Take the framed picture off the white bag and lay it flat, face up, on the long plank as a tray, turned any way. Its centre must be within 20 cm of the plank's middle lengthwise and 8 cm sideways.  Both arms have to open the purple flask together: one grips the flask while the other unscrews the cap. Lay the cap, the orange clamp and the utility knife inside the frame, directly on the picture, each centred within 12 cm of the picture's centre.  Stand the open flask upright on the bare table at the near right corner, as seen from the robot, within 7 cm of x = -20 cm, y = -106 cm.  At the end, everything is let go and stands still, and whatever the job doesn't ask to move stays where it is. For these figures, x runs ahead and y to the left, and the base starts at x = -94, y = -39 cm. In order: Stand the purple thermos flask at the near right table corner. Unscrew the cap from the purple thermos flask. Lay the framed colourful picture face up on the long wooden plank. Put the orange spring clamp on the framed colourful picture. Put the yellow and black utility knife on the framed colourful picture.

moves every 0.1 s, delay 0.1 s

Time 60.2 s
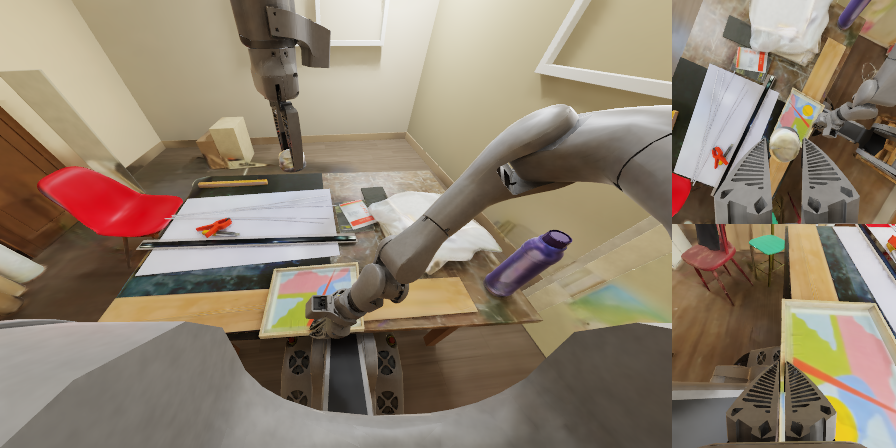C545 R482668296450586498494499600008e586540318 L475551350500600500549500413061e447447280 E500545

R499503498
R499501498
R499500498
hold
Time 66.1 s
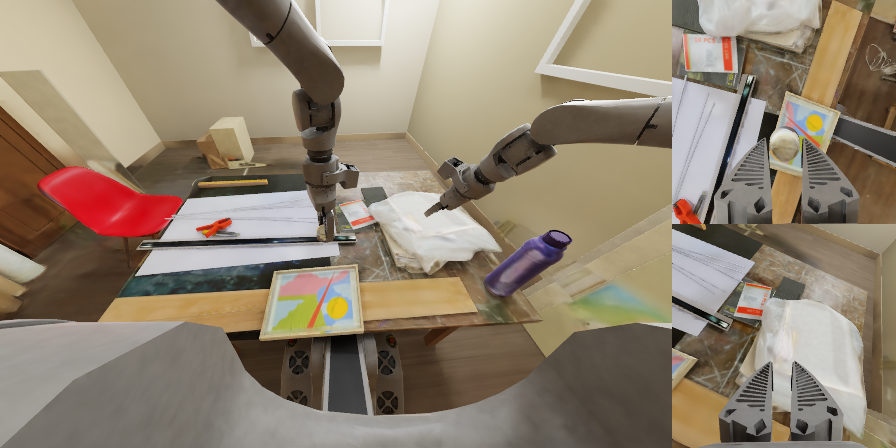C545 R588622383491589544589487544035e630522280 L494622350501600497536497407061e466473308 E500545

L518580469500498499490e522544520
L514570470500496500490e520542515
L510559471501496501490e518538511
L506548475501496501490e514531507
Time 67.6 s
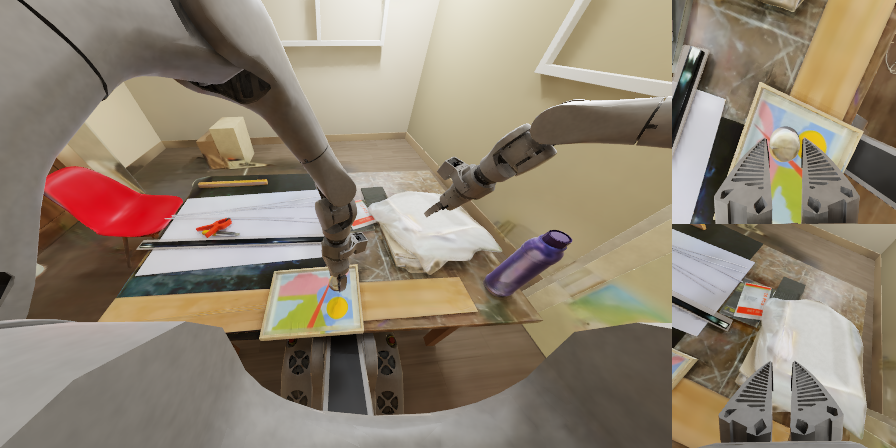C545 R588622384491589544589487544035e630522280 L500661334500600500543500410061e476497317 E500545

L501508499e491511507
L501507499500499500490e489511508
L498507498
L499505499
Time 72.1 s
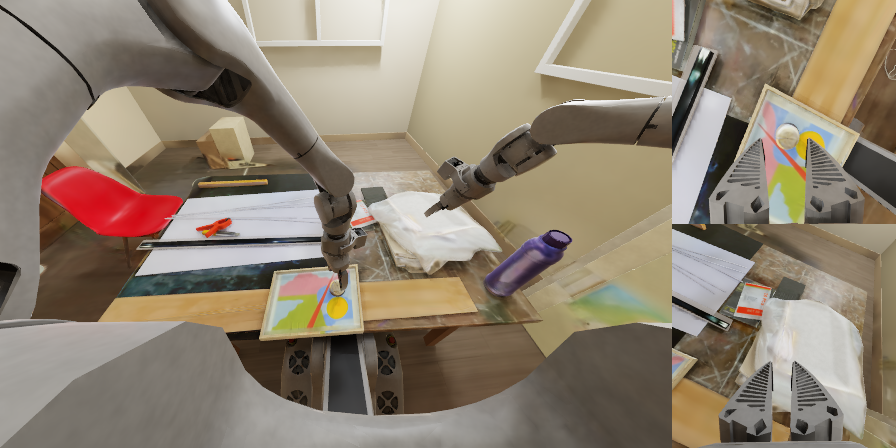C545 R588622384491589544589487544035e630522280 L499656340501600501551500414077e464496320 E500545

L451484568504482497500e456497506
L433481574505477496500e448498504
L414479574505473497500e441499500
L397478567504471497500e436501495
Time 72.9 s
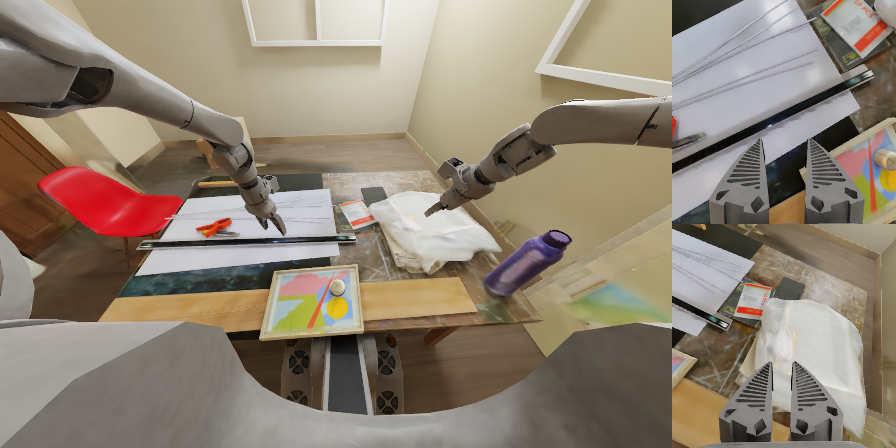C545 R588622384491589544589487544035e630522280 L426642383506599513596498471077e421498315 E500545

L367499473500468497500e443513468
L378503458500470497500e450514466
L394506448499473496500e457515466
L413506446499477497500e465515468
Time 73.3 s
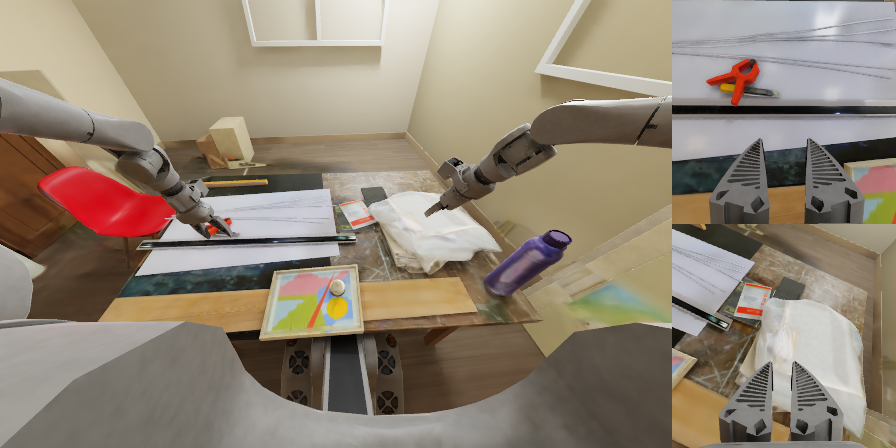C545 R588622384491589544589487544035e630522280 L378643370506599515599492512077e401503304 E500545

L432508447498480498500e473513472
L452507457498486498500e482510479
L471505473499492499500e490507487
L487504487500496500500e496503494
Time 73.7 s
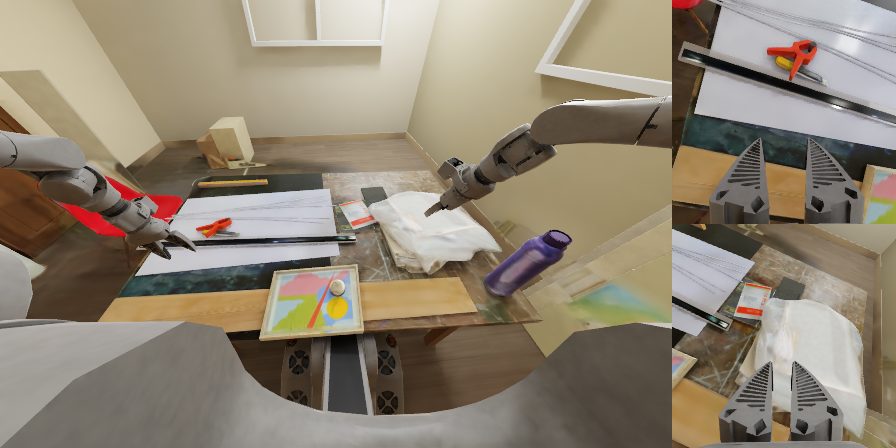C545 R588622384491589544589487544035e630522280 L358645354506599514594489533077e392507295 E500545

L495501496
L498499503
L497500502
L497500501
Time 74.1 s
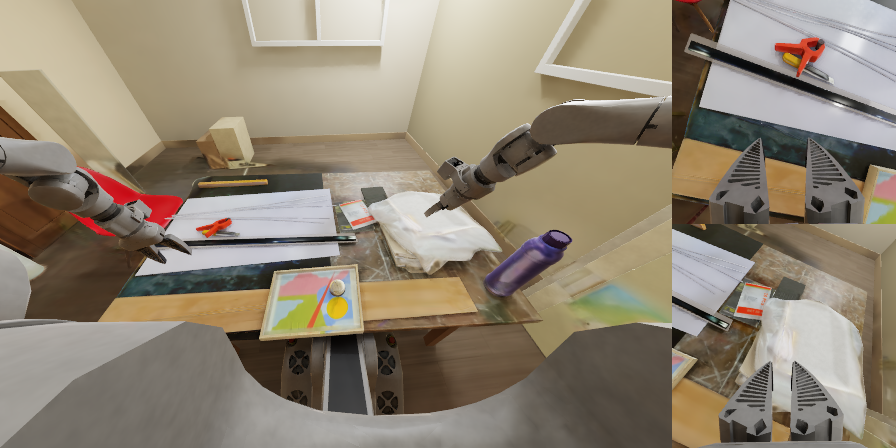C545 R588622384491589544589487544035e630522280 L357645352506599514593489534077e391507294 E500545

L497500501
L498500500
hold
hold
hold
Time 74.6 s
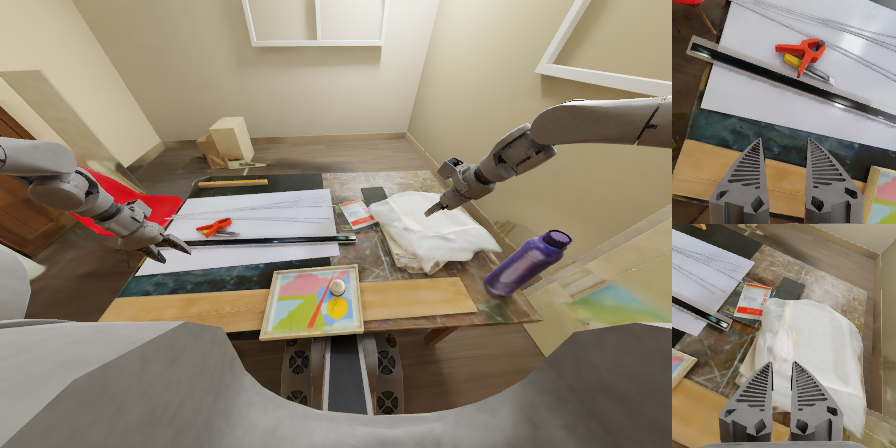C545 R588622384491589544589487544035e629522279 L357645352505599515594490534077e391507295 E500545

B499503494
B497507488
B496512483
B494516481
B493518480
B492519480
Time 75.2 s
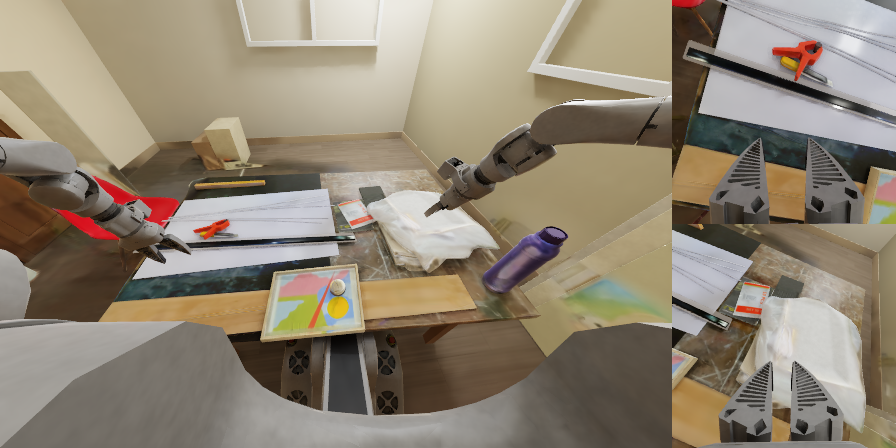C545 R584625385491589545589487543035e624524280 L352648356506599514594490533077e386510298 E500545

B492519480
B491519480
B491519480
B491519480
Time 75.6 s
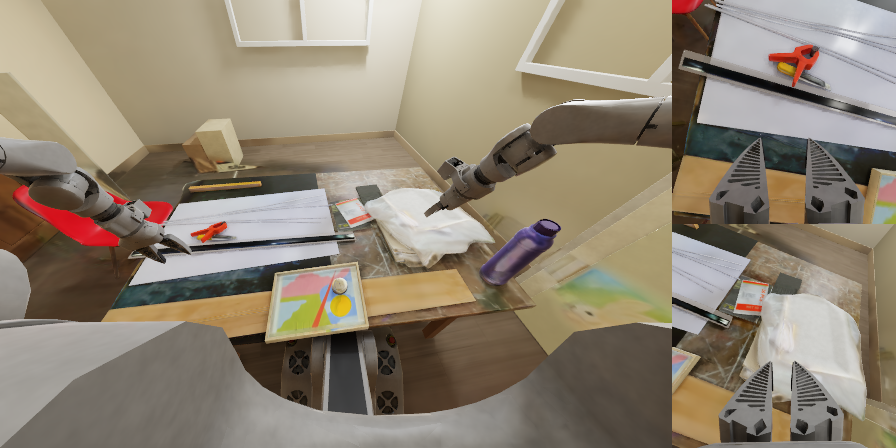C545 R587622382491589545589487543035e628522278 L356645353506599515594490533077e390507294 E500545

B491519479
B492519479
B492519479
B492519480
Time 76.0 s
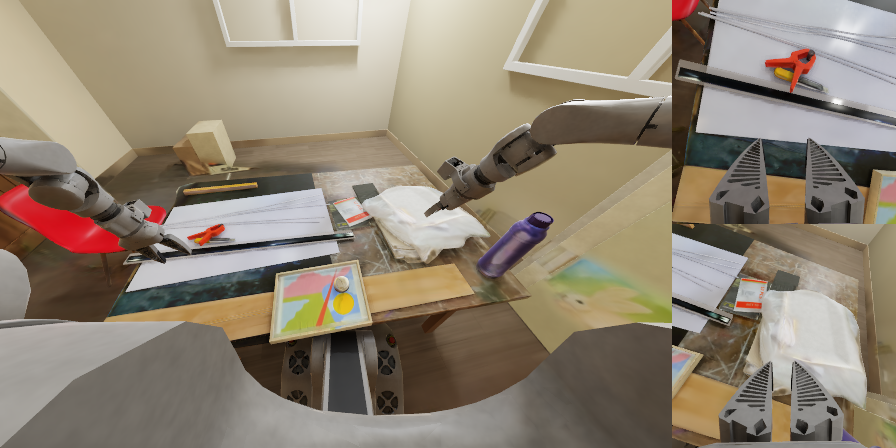C546 R587622383492589545589487543035e627521278 L355645354506599514594490533077e389507296 E500545

B491519480
B491519480
B491519480
B491519480
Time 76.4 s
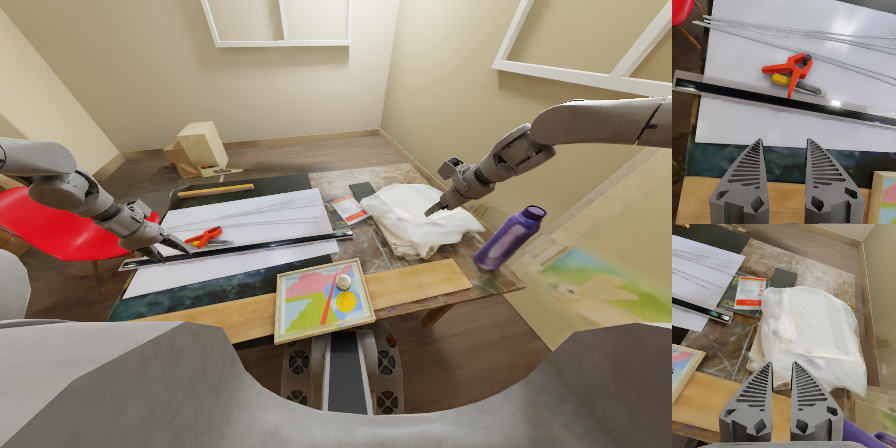C545 R588623383491589544588487545035e631523279 L357646350505599515593490535077e392508292 E500545

B491519480
B491519479
B492519480
B492519479
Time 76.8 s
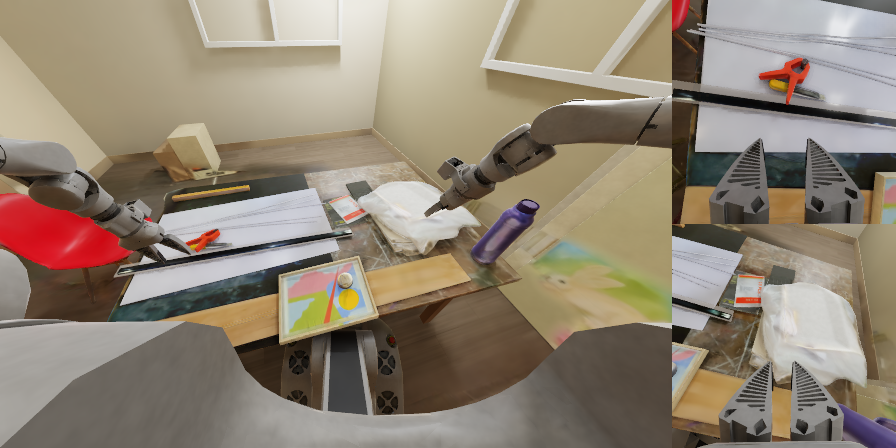C544 R584618383491589544589487544035e626518280 L353641352505599515593490534077e387503294 E500545

B492519479
B491519480
B491519480
B491519480
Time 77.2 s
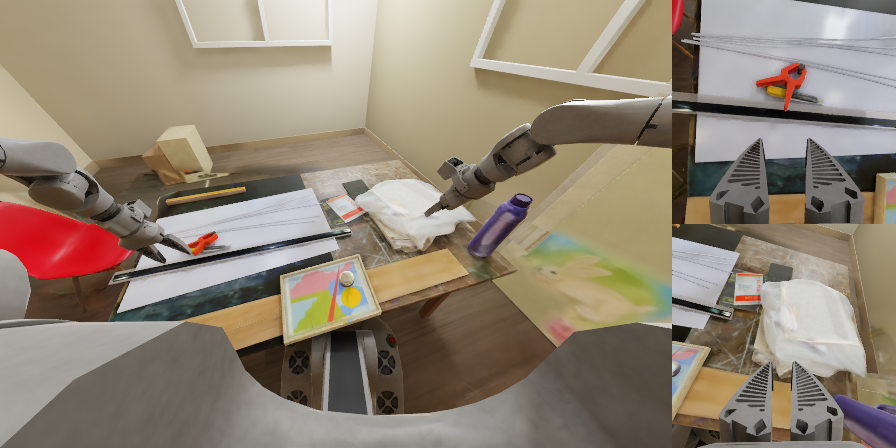C545 R589621384492589545590487543035e628521279 L357644357506599514594490532077e390506298 E500545

B491519480
B491519479
B491519479
B491519479
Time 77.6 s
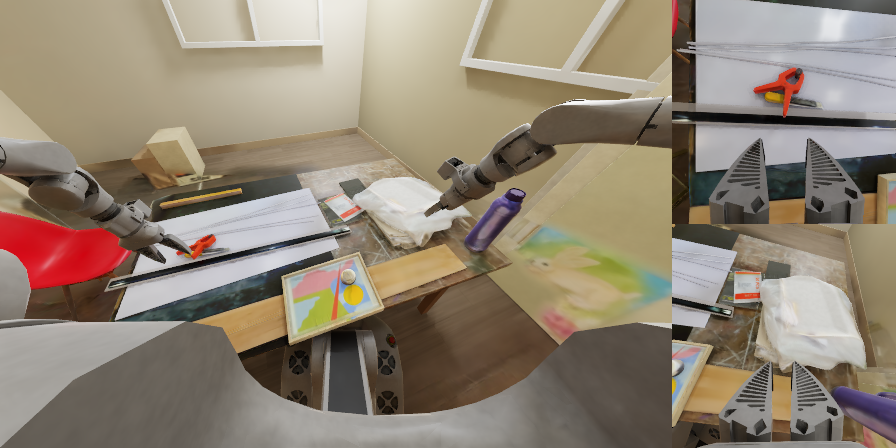C546 R589624380491589545589487543035e629524276 L357647351506599515594490533077e391509293 E500545

B491519480
B491519480
B491519480
B491519480
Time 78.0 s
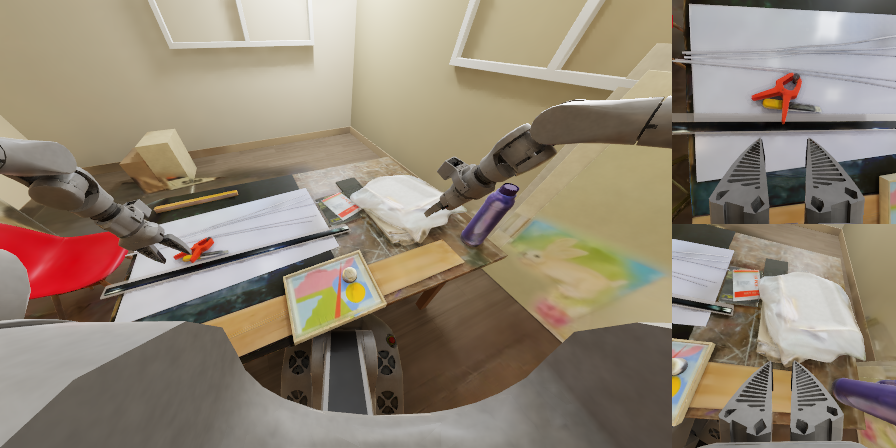C546 R588622384491589545589487543035e629521280 L357645355506599515594490533077e391507296 E500545

B491519480
B491519480
B491519480
B491519479
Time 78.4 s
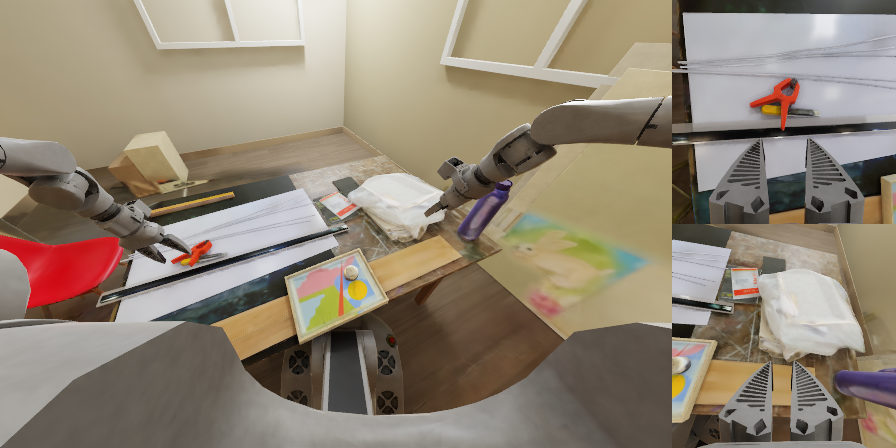C545 R588622381491589545589487543035e629522277 L357645353506599515594490533077e390507294 E500545

B491519479
B491519479
B491518480
B491518480
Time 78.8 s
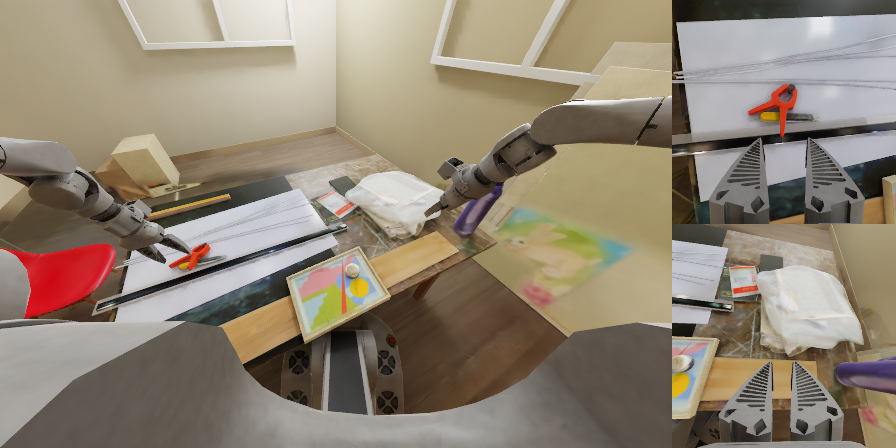C545 R588621382492589545589487543035e627521278 L356645355506599514594490532077e389506296 E500545

B491518480
B491519480
B491519480
B491519480
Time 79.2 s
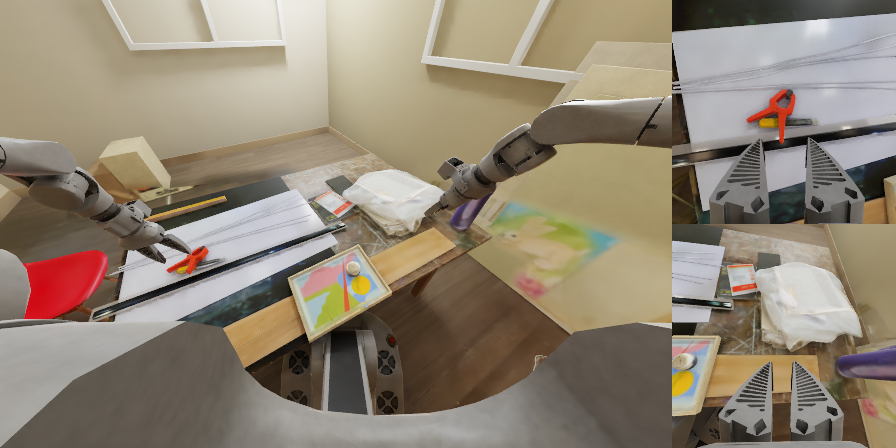C545 R586624384491589544589487544035e627524280 L354648352505599515593490534077e389510294 E500545

B491519480
B491519479
B491518479
B493514485
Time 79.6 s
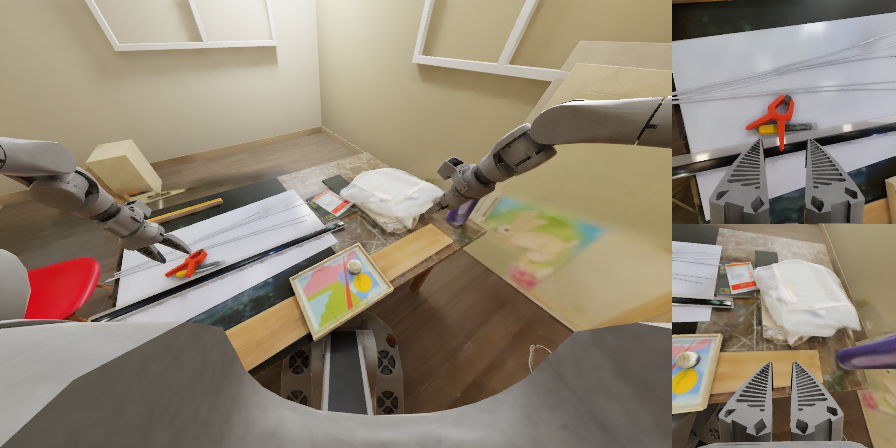C545 R587622385491589545589487544035e628522281 L356645355506599515594490533077e390507297 E500545

B495510491
B497506496
hold
hold
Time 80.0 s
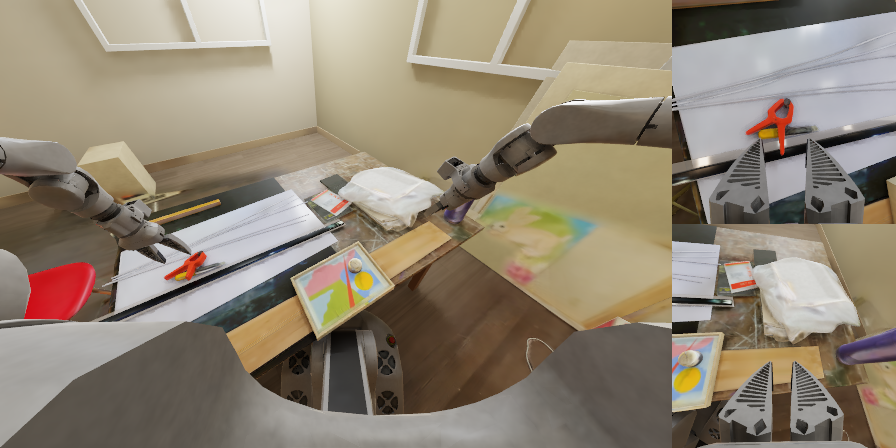C545 R594621387490589544588487545035e637520284 L363644353505599515593490535077e398506296 E500545

hold
hold
L500506499499500500471
L501512498499499500471
L502515498499499500488
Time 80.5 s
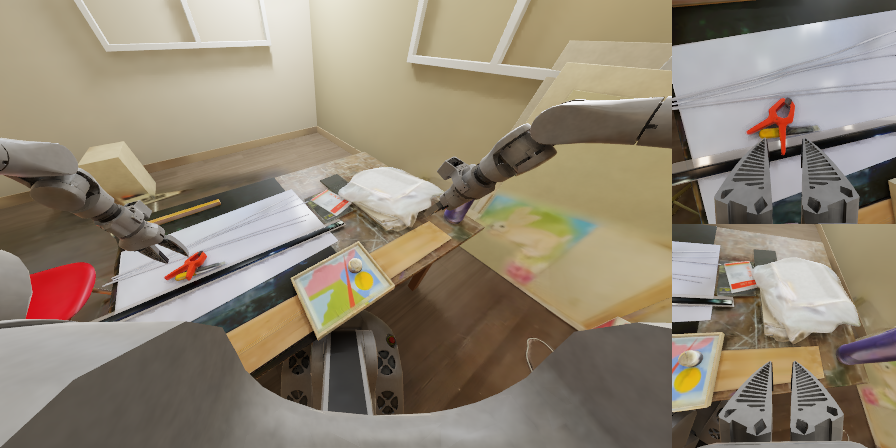C545 R594621387490589544588487545035e637520284 L364646353505599514593490536045e399507297 E500545

L501515497
L500511498499499500500
L500511499
L501514499
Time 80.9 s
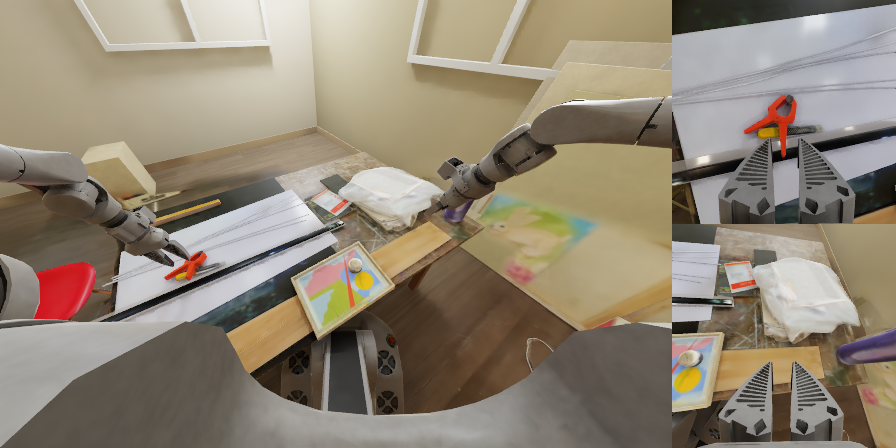C545 R594621387490589544588487545035e637520284 L363651352505599513592491537047e400511299 E500545

L502515498499499500500
L502514498
L501513499
L501512499
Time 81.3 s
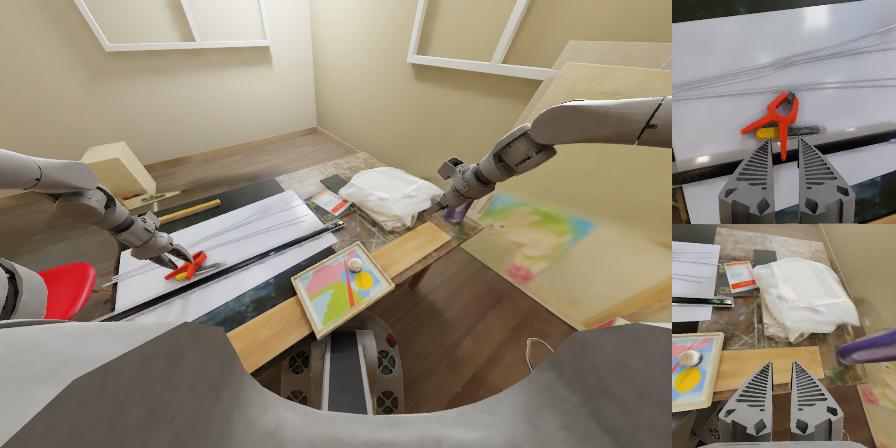C545 R594621387490589544588487545035e637520284 L364656351505599512592491538047e401515301 E500545

L501510500499499499500
L502509500
L502509497e500508500
L502505498e497504497
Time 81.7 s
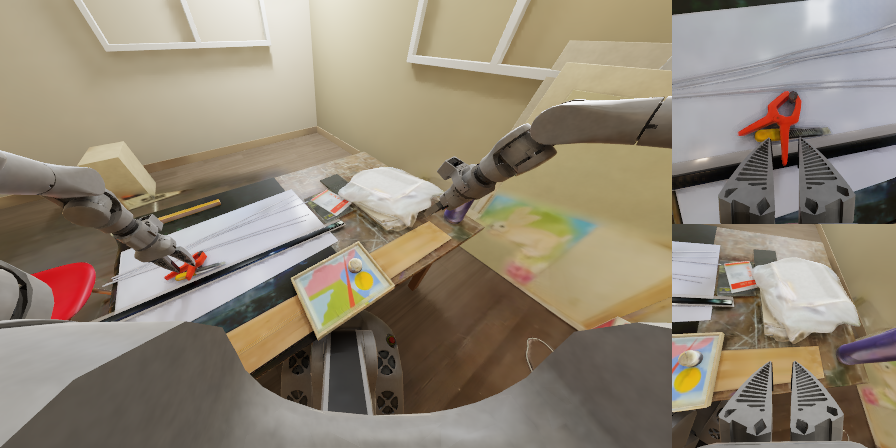C545 R594621387490589544588487545035e637520284 L365659354506599513592489539047e403518303 E500545

L496507491
L497507493
L499507497
L501506500
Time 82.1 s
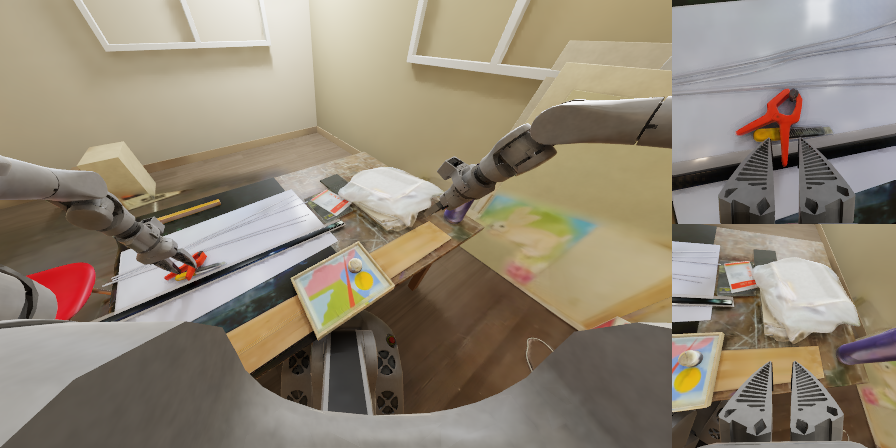C545 R594621387490589544588487545035e637520284 L364662351505599511591491539047e403520303 E500545

L501505501
L502505501
L502505501
L501505501
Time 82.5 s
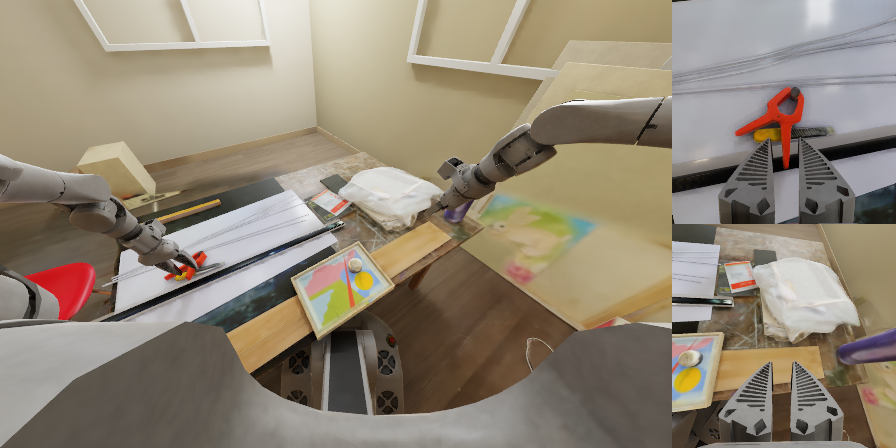C545 R594621387490589544588487545035e637520284 L364664351505599511592491539047e403522303 E500545

L501505502
L502505501
L502505501
L502505501
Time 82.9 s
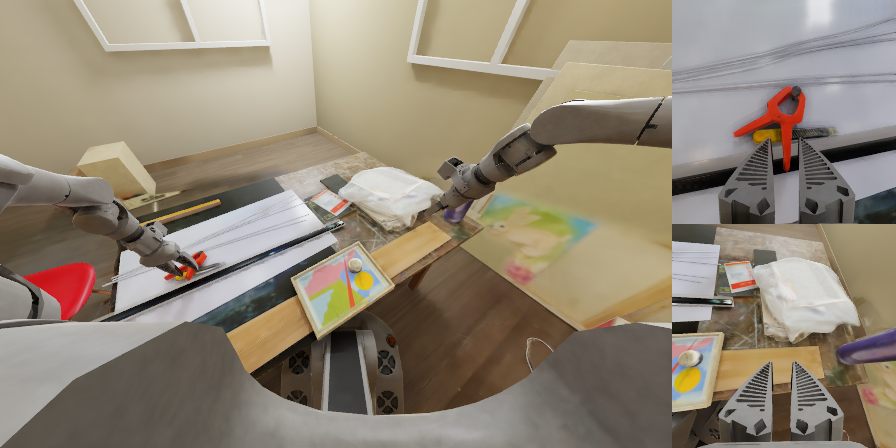C545 R594621387490589544588487545035e637520284 L364666351505599511592491539047e404524304 E500545

L502505501
L502503502
L501501502
L502500501
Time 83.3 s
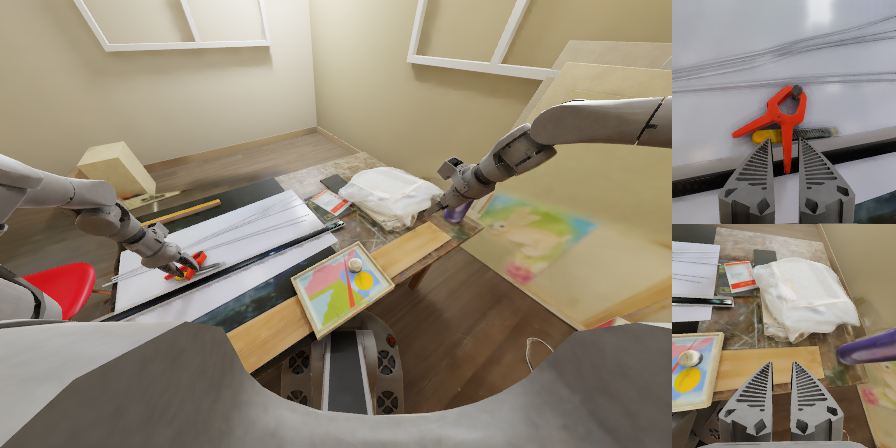C545 R594621387490589544588487545035e637520284 L364667351505599511592491539047e405525305 E500545

L502500501
hold
hold
hold
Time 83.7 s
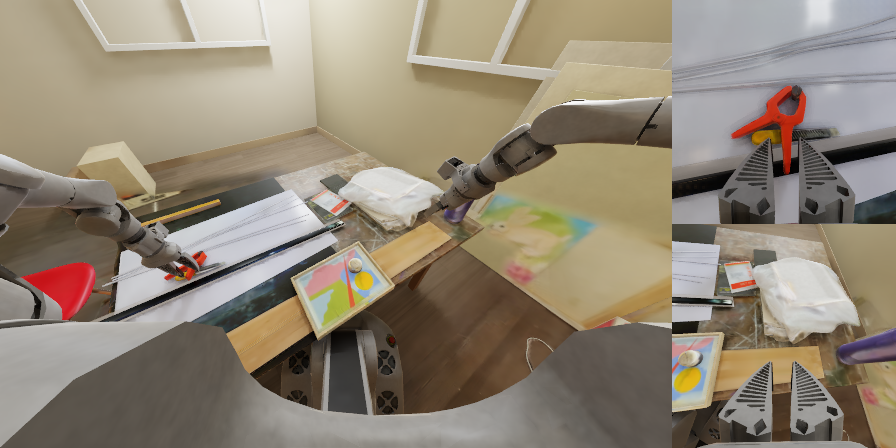C545 R594621387490589544588487545035e637520284 L364667351505599511592491539047e405525305 E500545

hold
L501500500500500500460
L501500500500500500460
L500500500500500500473
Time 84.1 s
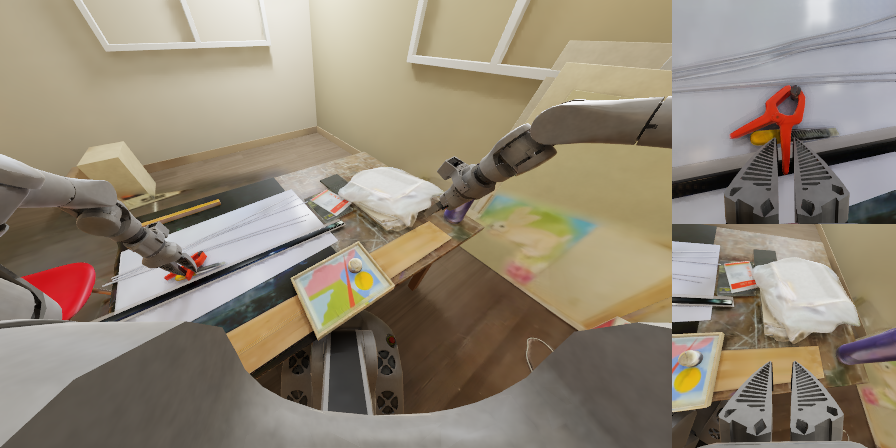C545 R594621387490589544588487545035e637520284 L365667351505599511592491539022e405525305 E500545

L499499500500500500484
L499500500500500500484
L500500500500500500484
hold
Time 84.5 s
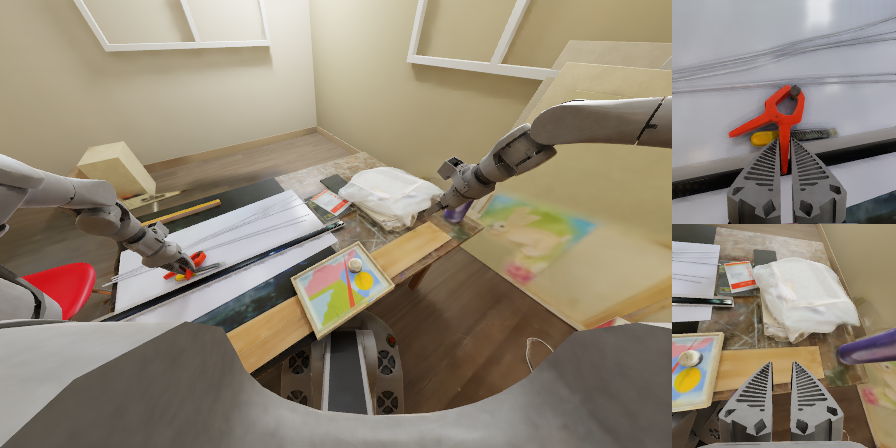C545 R594621387490589544588487545035e637520284 L364667351505599511592491539017e404524304 E500545

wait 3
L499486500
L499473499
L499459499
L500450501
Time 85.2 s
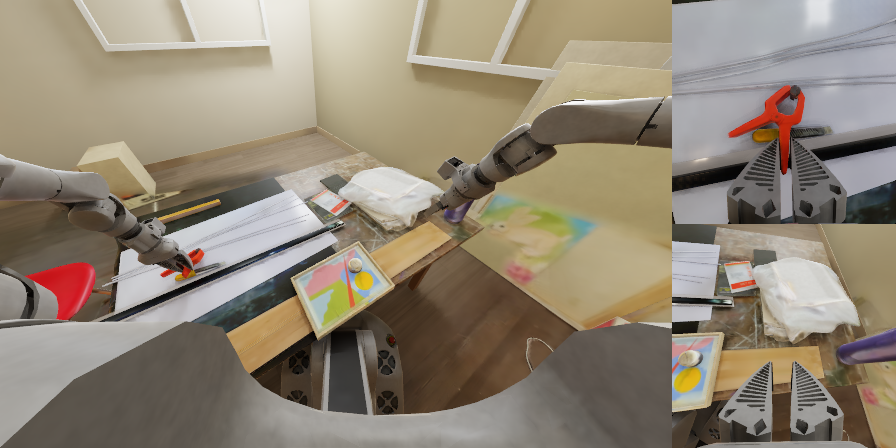C545 R594621387490589544588487545035e637520284 L365658351505599511592491539004e401517301 E500545

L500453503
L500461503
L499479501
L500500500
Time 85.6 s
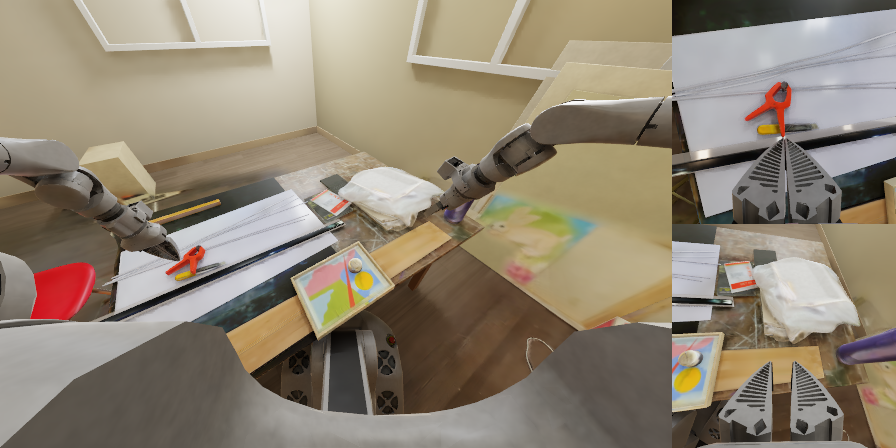C545 R594621387490589544588487545035e637520284 L365643352506599512591490539000e398507295 E500545

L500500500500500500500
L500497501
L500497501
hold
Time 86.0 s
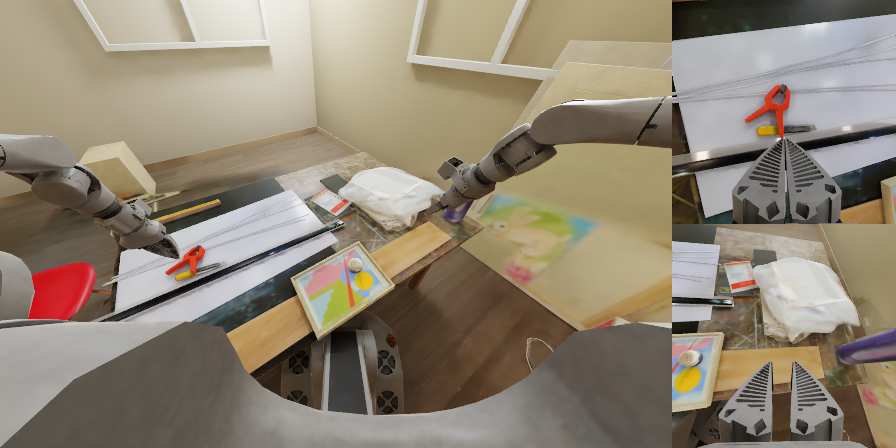C545 R594621387490589544588487545035e637520284 L365643353506599513591490539000e398506295 E500545

L500501498
L500501498
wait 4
L499505502501499501540
L498511504501498502540
L498514507502497502535
L497514507502497503513
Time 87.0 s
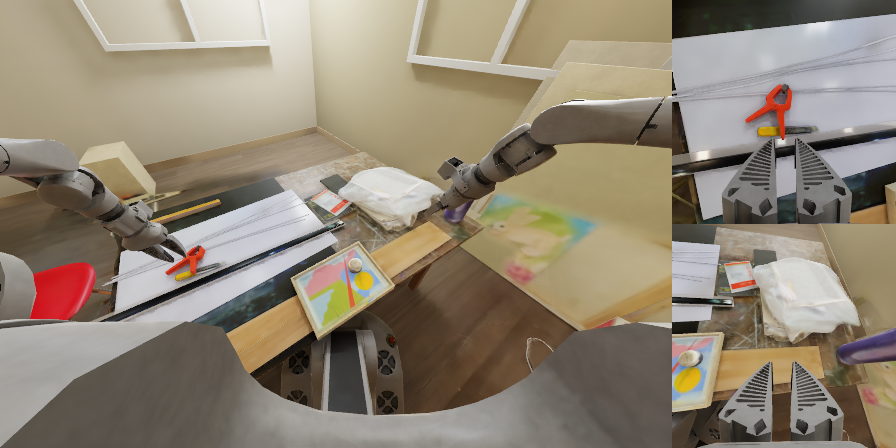C545 R594621387490589544588487545035e637520284 L364646353503599513591491541042e397508295 E500545

L497514506502497503506
L499510504502498502500
L499510504
L499512506502498501500
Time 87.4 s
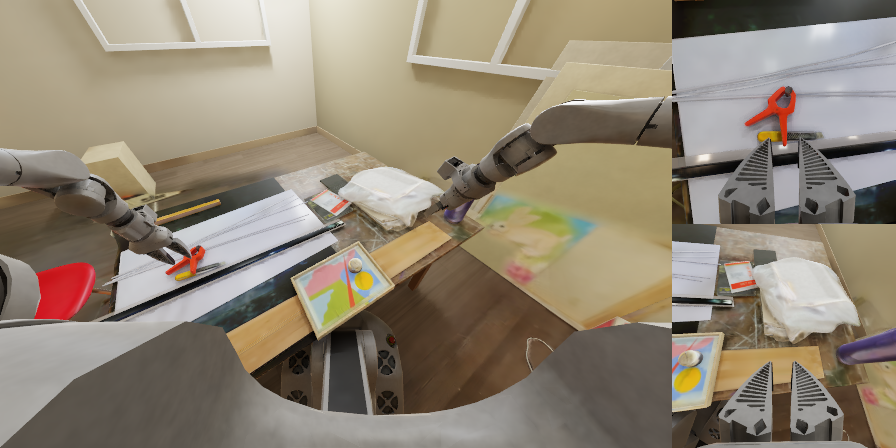C545 R594621387490589544588487545035e637520284 L363651355500599515590493544047e397510295 E500545

L498514507502498502500
L498515505502498503500
L498514505502498502500
L499512505502498501500
